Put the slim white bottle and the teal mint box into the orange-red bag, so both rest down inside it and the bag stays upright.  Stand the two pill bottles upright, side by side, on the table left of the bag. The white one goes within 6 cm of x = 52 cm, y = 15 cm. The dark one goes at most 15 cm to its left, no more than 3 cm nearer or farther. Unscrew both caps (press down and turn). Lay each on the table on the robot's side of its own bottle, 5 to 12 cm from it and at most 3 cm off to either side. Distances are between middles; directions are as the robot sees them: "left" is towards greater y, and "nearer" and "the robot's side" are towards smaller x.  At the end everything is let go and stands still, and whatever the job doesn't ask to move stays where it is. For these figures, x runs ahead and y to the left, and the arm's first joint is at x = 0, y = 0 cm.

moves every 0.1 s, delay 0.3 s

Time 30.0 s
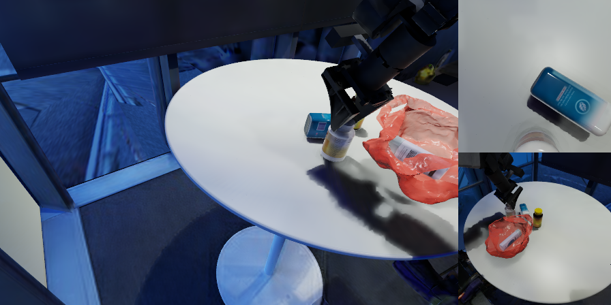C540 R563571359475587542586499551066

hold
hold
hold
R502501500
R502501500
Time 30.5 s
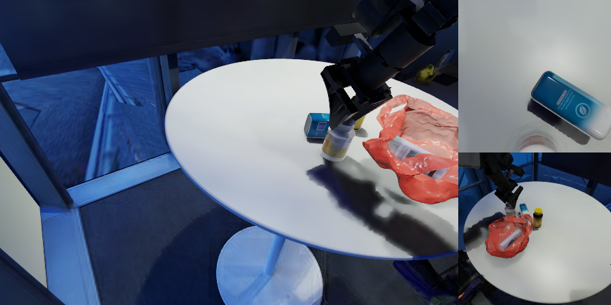C540 R563571360475587543586500551066

R501501499
R501502499
hold
hold
hold
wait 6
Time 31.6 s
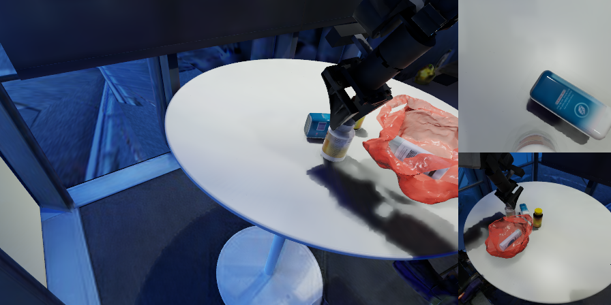C540 R563571360475587542586500551066

R500499500500500500460
R500499500500500500460
R500499500500500500460
R500499500500500500465
R500499500500500500465
R500499500500500499465
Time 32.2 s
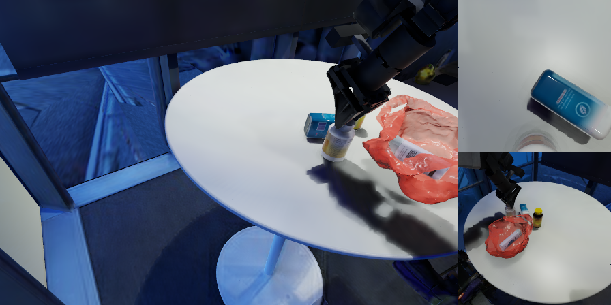C540 R563571360475587542586500552036

R500487499500507500490
R499475498500514500490
R494468495501520501490
R487464497505524503490
R480472487506525504490
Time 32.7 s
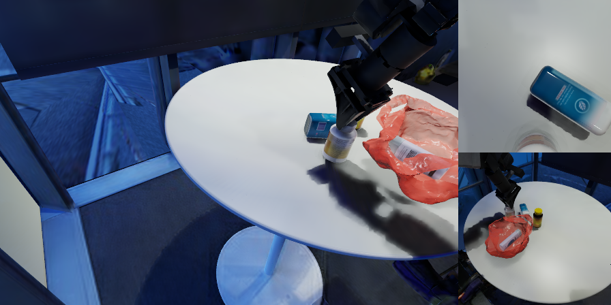C540 R565571357479590539587499549036

R475484477505525503490
R475491470504526503490
R476491471505527503490
R483490483505522503490
R488497491505520503490
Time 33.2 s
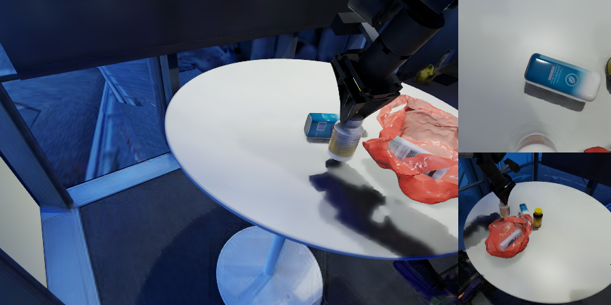C540 R560565350491590544597497525036

R489502498506519504490
R490507498506517503490
R491508496505515502490
R493511494503510501490
R496511495502506501490
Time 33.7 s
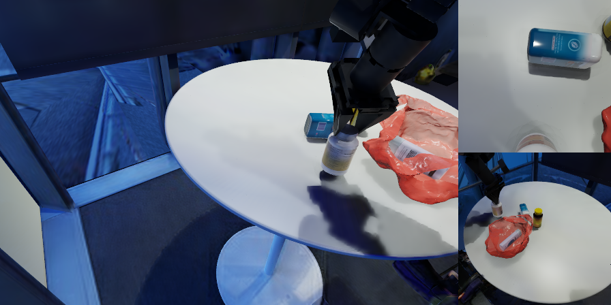C540 R556566344500588547600498503036

R499510498502504500490
R500508498503503500490
R498505499503503501490
R500506497502503500490
R501506496
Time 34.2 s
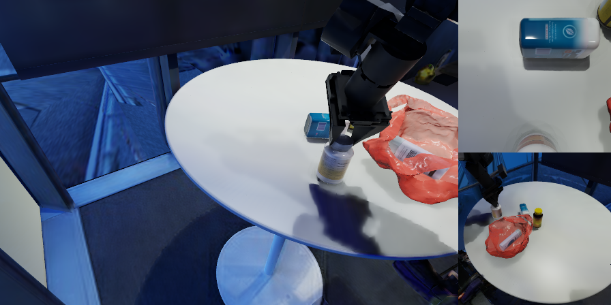C540 R555571343503588547600498497036

R500506496
R500506496
R500506496
R500506496
R500506497
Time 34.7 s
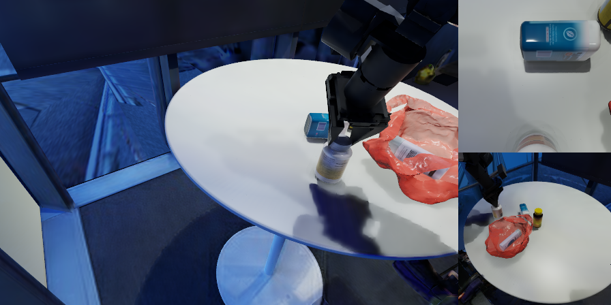C540 R555571343503587549600499496036

R500506496
R500506496
R500506496
R502506497501494500490
R505507497501485500490
R505507496500478498490
R503507493498473497490
R503507494497472497490
R504507495497471497490
R504507495497471497490
R504507495498470497490
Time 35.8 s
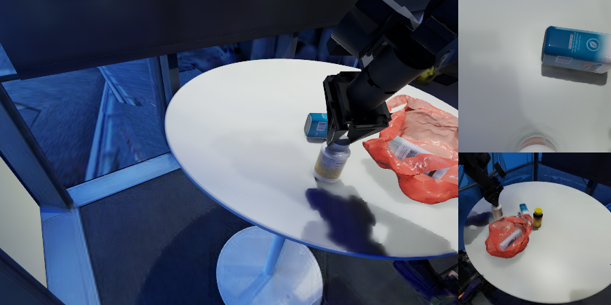C540 R554571343489585551598501520036

R504507496498470497490
R504507496498470497490
R503507496498470497490
R503507496499470497490
R503507496499470497490
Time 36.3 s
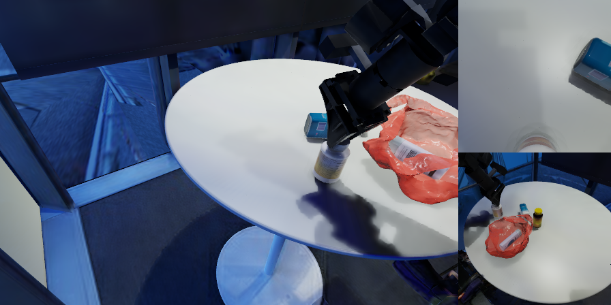C540 R554571343472586543585500553036

R503507496500470497490
R502507496500470498490
R502507496500470498490
R502507496499470498490
R501507496499470498490
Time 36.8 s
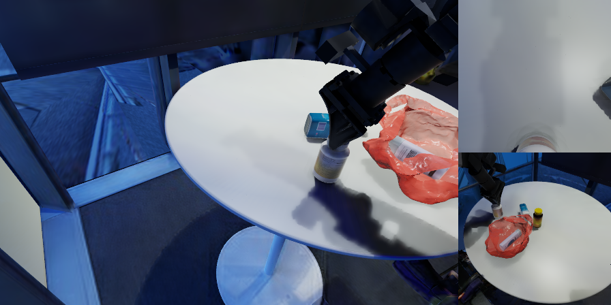C540 R554571343460586531560500580036

R499507497500470498490
R497507498500470498490
R497507498500470499490
R496507498500470499490
R496507498500470500490
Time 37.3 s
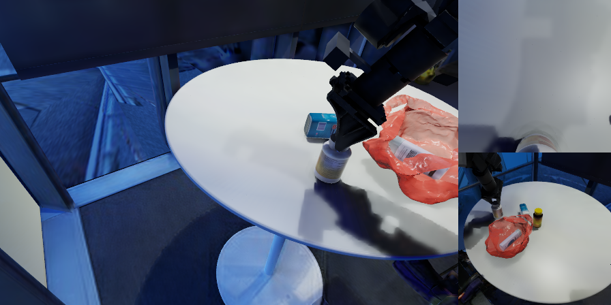C540 R554571342453587514528499596036

R496507498500469500490
R494504500500478501490
R493500502501486501490
R493495503501493501490
R493489504501496501490
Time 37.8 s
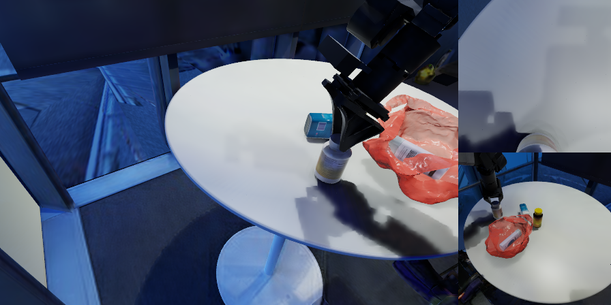C540 R554571342451587496494501600036

R494483502
R495477501
R495480501
R495485502
R495488502
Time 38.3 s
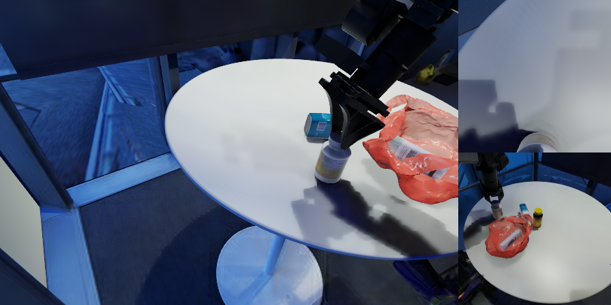C540 R554569341453588493488502599036

R495489502
R495489502
R495490502
R496492501
R498495500
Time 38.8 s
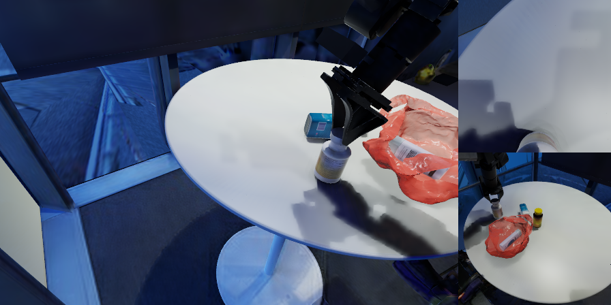C540 R554567342452588493488501599036

R499498499
R499498500
R499498499
hold
hold
hold
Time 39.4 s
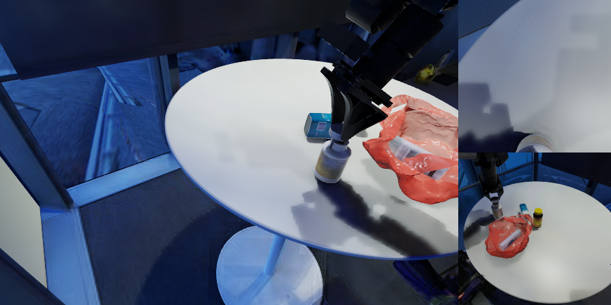C540 R553565342451587494488500599036

R501482500500509500490
R502464499500517500490
R505455496500525500490
R508451493502529501490
R513461482502531501490
R518474473501531500490
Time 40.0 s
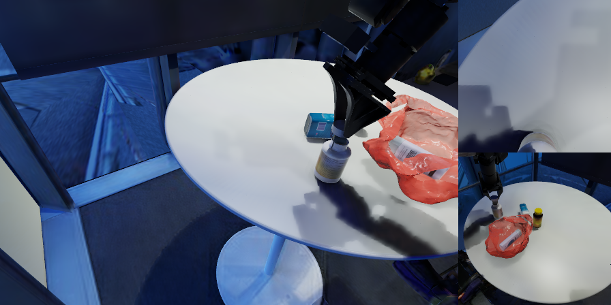C540 R554561342451587497498502600036

R523498466499531499490
R525517467497531498490
R523519474497525496490
R520524479497523496490
R516526484500522499490
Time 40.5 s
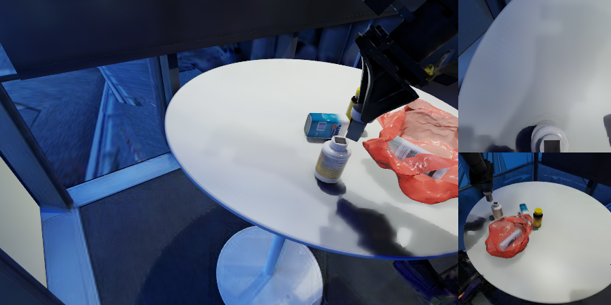C540 R558554334450585516530499595036

R518530481500523499490
R517535482499522499490
R513537487500521499490
R511537490500520499490
R511528492500517499490
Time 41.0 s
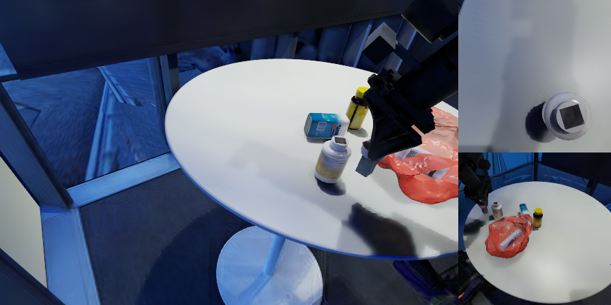C540 R563568327457587525552501585036

R509526494499514498490
R507526495499512498490
R506528495499511498490
R508531493498509497490
R510532492497508496490
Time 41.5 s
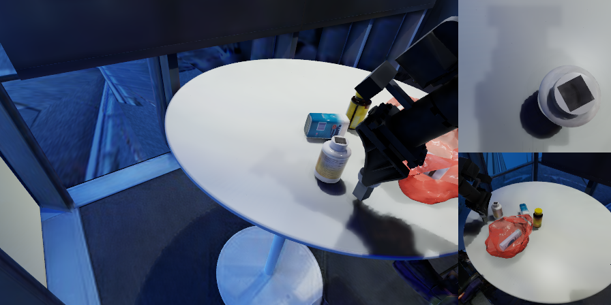C540 R564577326461585534566501576036

R510529492498507496490
R509525493498507496490
R508524493498506496490
R508524493498506496490
R508524493498505496490
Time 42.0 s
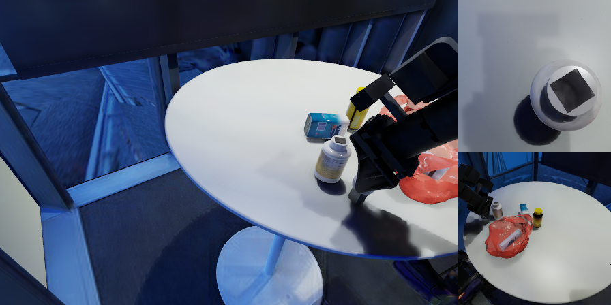C540 R564583326463585536570501571036

R509522492498505496490
R508519492498504496490
R508516492498504497490
R508515493498503497490
R508515493498503497490
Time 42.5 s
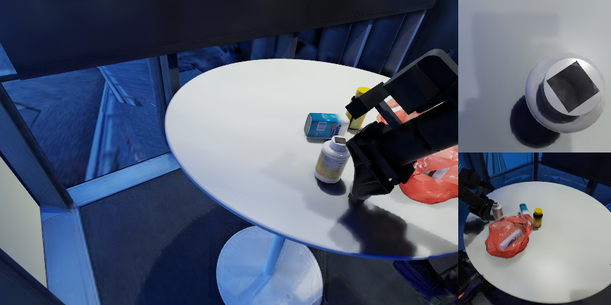C540 R564586326464586537573501569036

R508515493498503496490
R507513494499502497490
R504507496
R502502499
hold
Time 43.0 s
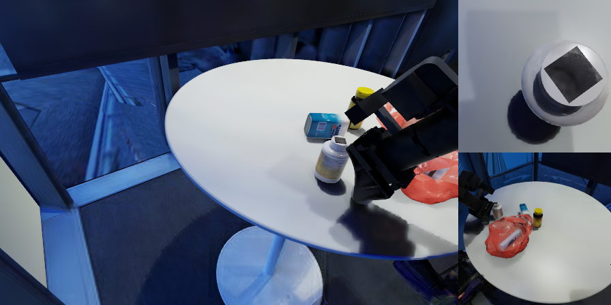C540 R565590324467587537574500567036

hold
hold
R499499500500500500521
R499499500500500500521
R499499500500500500520
hold
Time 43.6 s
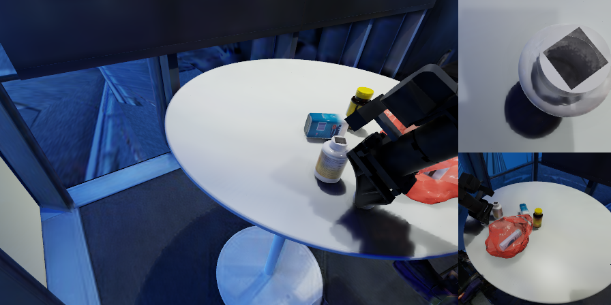C540 R566590324468587537575499567036

hold
hold
hold
hold
R500481503503493501500
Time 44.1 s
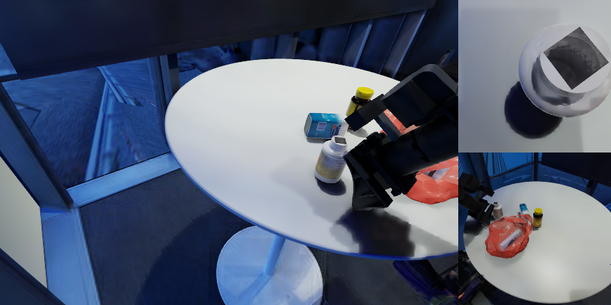C540 R566590324468587537575499567056

R500463506505486501500
R500448516508479502500
R495432529512475507500
R494430547514474510505
R501437555514473508505
R504453553512475506505
R505465548511476504500
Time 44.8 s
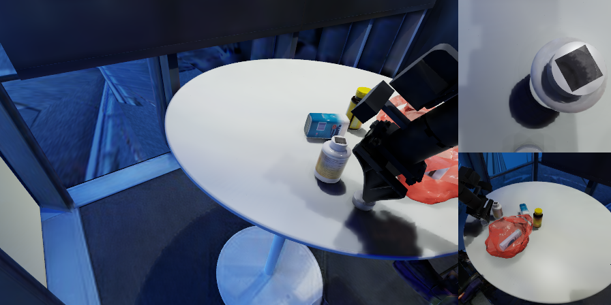C540 R568579328463586534561495579058

R503475543509478503500
R504486543508477502500
R505494543507476502500
R504495535506480502500
R503494535508479503507
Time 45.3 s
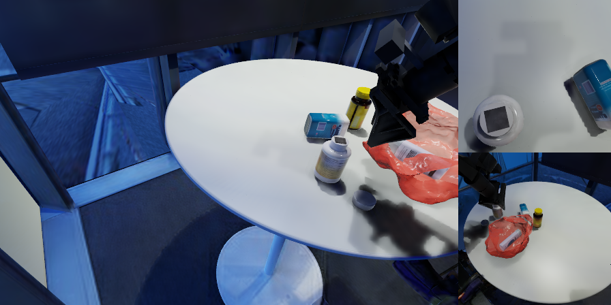C540 R571567348452581534542487590062

R502493534508479503507
R502494534508480503500
R504496531507482503500
R503496526507484503500
R501495522506487503500
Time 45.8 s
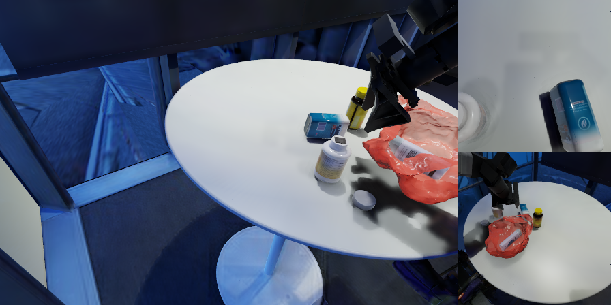C540 R574567362445579528522482596069

R501495519505489503500
R501495516505491503500
R502496515504492502500
R503496514504493502500
R502496515504493502500
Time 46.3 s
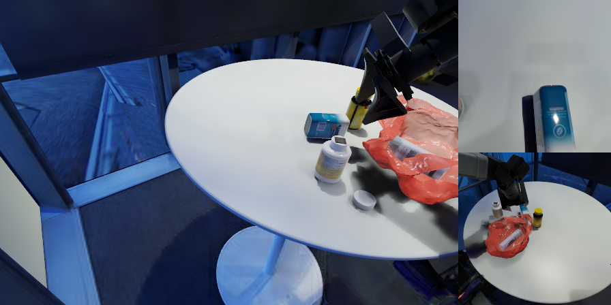C540 R575568369440577524510478597069

R503496515503493502500
R503496513503494502500
R503496510503496503500
R502495507503497502500
R502495506502498502500
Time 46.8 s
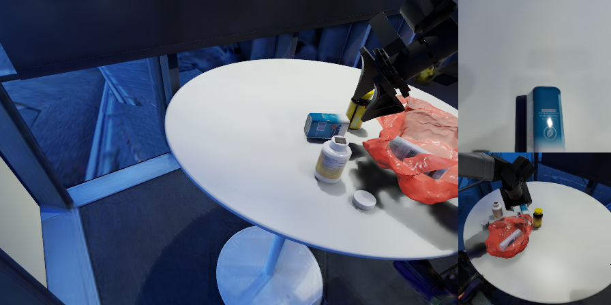C540 R575568372439576521504476597069

R502495506502498502500
R502496506502498502500
R502496506502498502500
R501497505
R500498503
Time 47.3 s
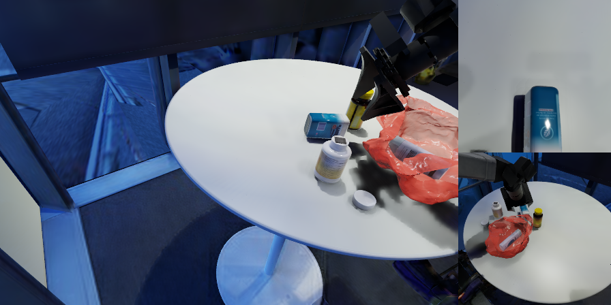C540 R575568373438576521503476597069

hold
hold
hold
hold
hold
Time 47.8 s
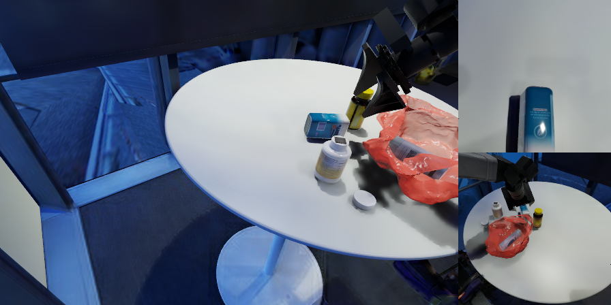C540 R576567374437575521502474597069

hold
R490511503
R481521507
R477529507
R482525500497502499500
R482520498498502499500
R483512500
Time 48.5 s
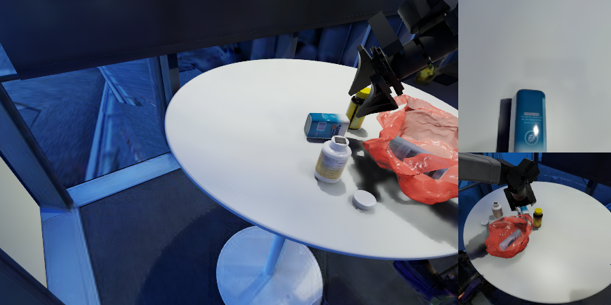C540 R573572378436573522502473596069

R484511502
R487512500
R489513499498502498500
R490510499499502498500
R491508499
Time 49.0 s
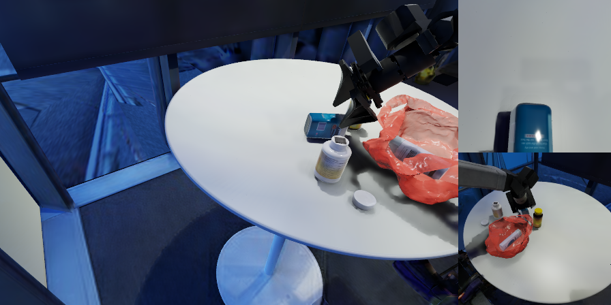C540 R567578379436573522502473596069

R491508499
R491508499
R491508498
R493506497
R495504497
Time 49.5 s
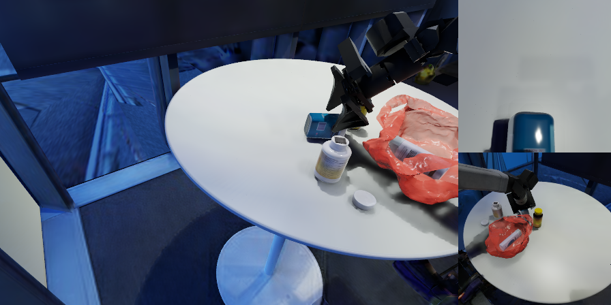C540 R565582380436574521502473596069

R496502498
R496501498
R496501498
R496502498
R497502497
R498502498
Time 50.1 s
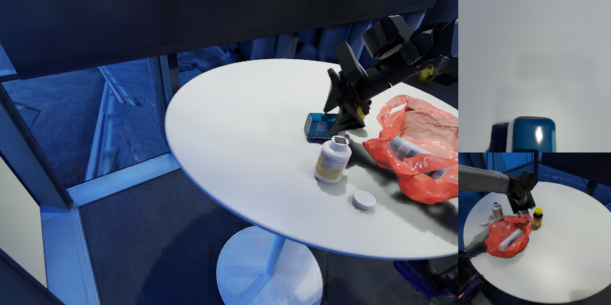C540 R564583380436574522502474596069

hold
hold
hold
hold
hold
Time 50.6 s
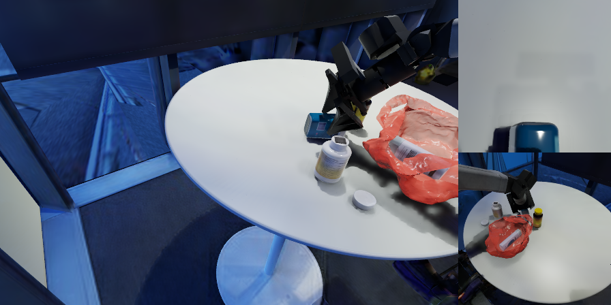C540 R563583379437575522503474597069

R500500500500500500460
R500500500500500500460
R500500500500500500460
R500500500500500500461
R500500500500500500461
R500499500500500500461
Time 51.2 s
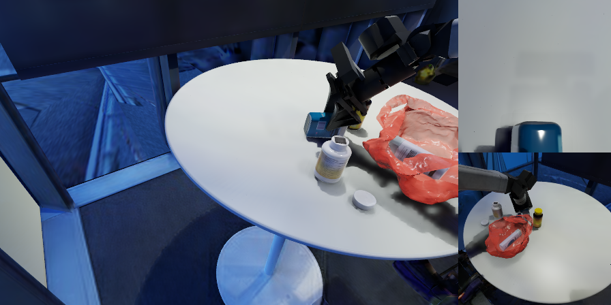C540 R563583379437575522503474597040

R501484500500508501490
R501470500500516501490
R502457499500522501490
R503444497501525501490
R505435496502526502490
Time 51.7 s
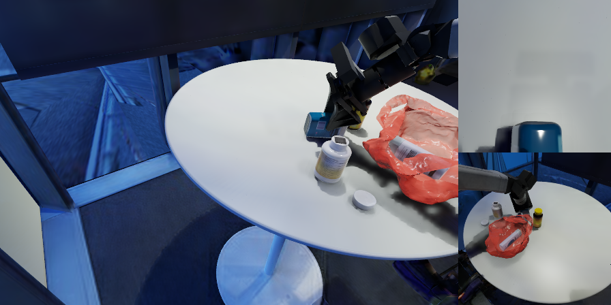C540 R563583380439575525508475597040

R509430495503527502490
R514431491504528503490
R519433487504529503490
R527441478503528502490
R532451472502528502490
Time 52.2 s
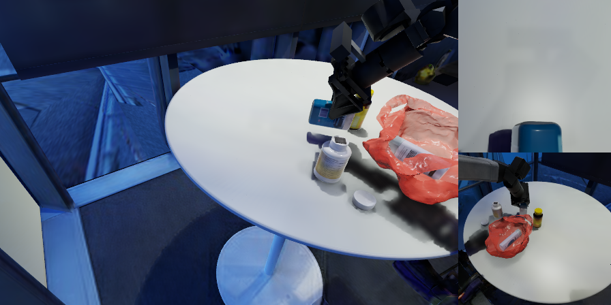C540 R564571378450577540536476590040

R527466476501521501490
R529475475501520501490
R532481471501520501490
R531482471502518501490
R529479472503520502490
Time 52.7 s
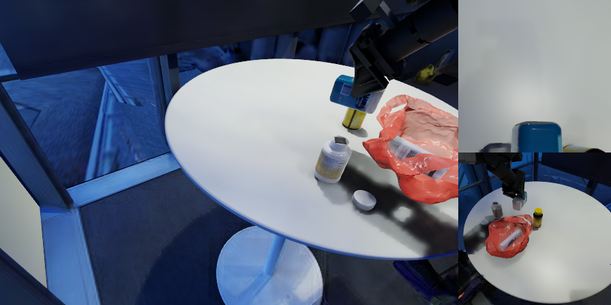C540 R572557371464576554561475575040

R529479472504523503490
R530484471504524503490
R529487473504523503490
R526489477503520502490
R522490481503517502490
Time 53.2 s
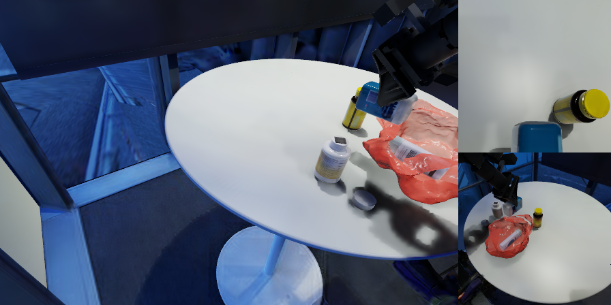C540 R582556360480577561577474558040

R519490483503514502490
R518491483502511502490
R516490484502509502490
R514490485502507501490
R513490485502507501490
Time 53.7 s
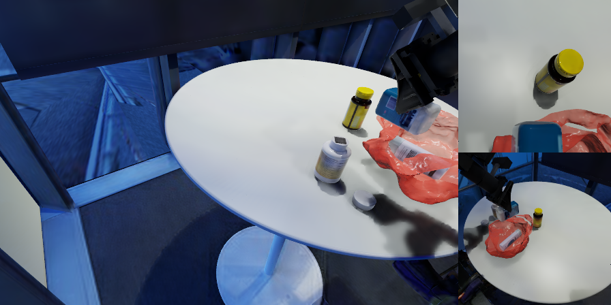C540 R589557354493576565587473541040

R513491484502506501490
R513492484502506501490
R512491487502504501490
R509490490502503501490
R507489491
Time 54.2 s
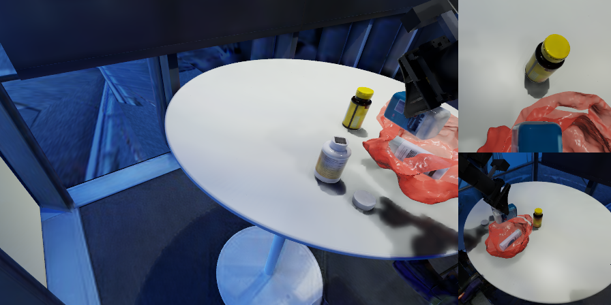C540 R592558351498575566591473533040

R507489491
R506489491
R506490491
R504490494
R503494496
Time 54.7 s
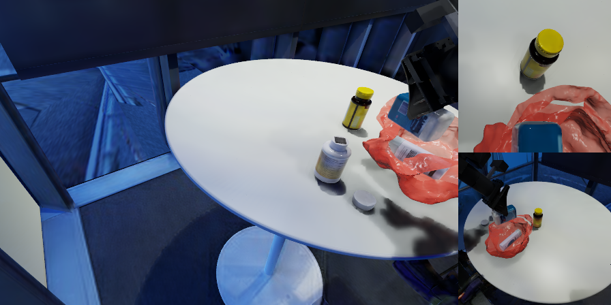C540 R593557350500575566591473531040

R502499498
R502503498
R501503499
hold
hold
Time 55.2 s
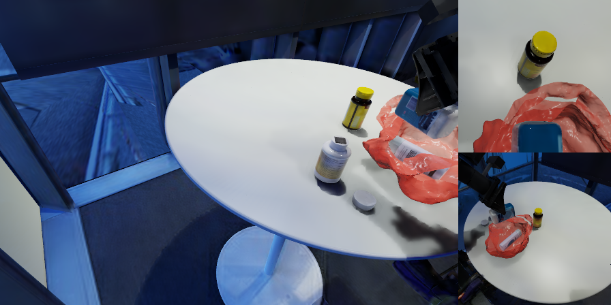C540 R594555349500574567592473530040

hold
R499515500
R499530501
R500534500
R500539499
R499541501
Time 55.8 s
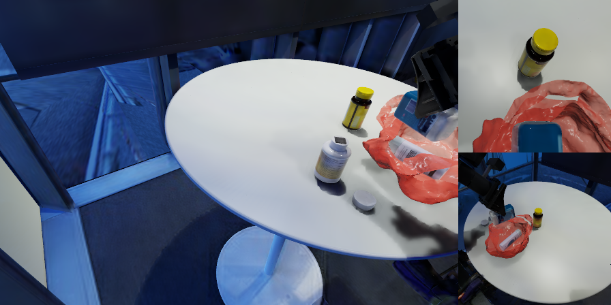C540 R594558349499573568592474530040

R500545500497500498490
R501539498496500497490
R501535498496500497490
R499530500497500498490
R499529501497500498490
